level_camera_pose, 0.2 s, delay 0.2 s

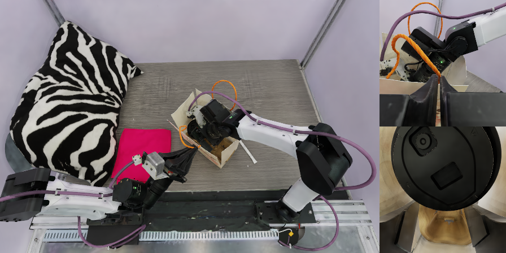R 58 774 375, -36 88 30, 64 -1 77, 66. L -7 564 247, 62 -36 70, 68 -19 -71, 3. Camera 856, -2 87 50, 100 3 0
R515694344464588530564499577066 L498641312562464570568481429003

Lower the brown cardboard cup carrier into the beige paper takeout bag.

R515694343465589530563499577066 L498640312562462569567479429000
